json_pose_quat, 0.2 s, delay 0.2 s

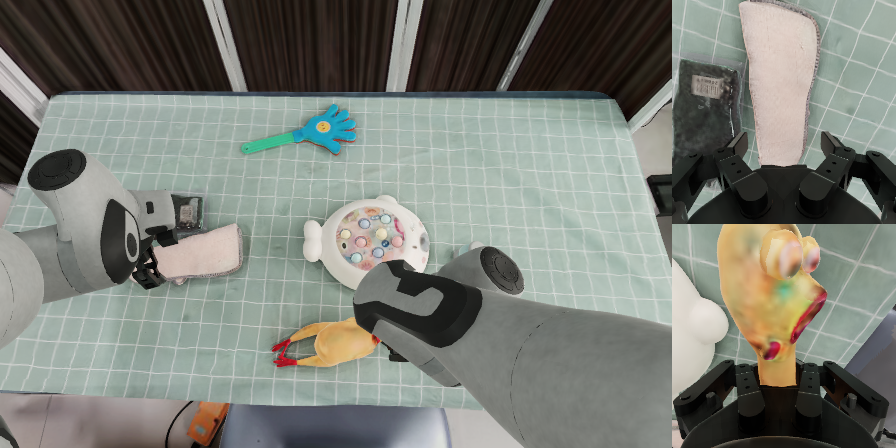R 351 -89 35, -11 36 -93, -96 -28 0, 0. L 469 348 72, 0 1 -100, -95 -33 0, 85. Camera 210 -11 854, 40 2 -91, 5 -100 -1
{"right": {"position": [0.351, -0.089, 0.035], "rotation": [0.115, -0.783, 0.591, 0.155], "gripper": 0.000}, "left": {"position": [0.469, 0.348, 0.072], "rotation": [0.003, -0.815, 0.580, 0.004], "gripper": 0.085}}

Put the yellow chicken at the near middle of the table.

{"right": {"position": [0.351, -0.088, 0.025], "gripper": 0.020}, "left": {"rotation": [0.002, -0.814, 0.580, 0.004]}}
